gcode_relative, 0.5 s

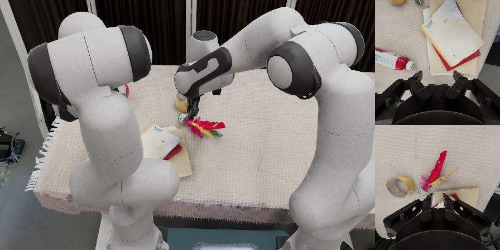R 460 122 123, 1 11 -99, -99 -15 -3, 30. L 371 396 120, 8 -6 -99, -96 -27 -6, 85. Camera -516 67 1098, 68 5 -73, 7 -100 0

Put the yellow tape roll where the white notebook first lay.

T1 G91 G1 X56.8 Y1.7 Z-6.1 A-2.7 B-0.5 C9.2 S35.6
T2 G91 G1 X24.4 Y4.5 Z3.0 A-1.4 B-1.0 C10.3 S85.0
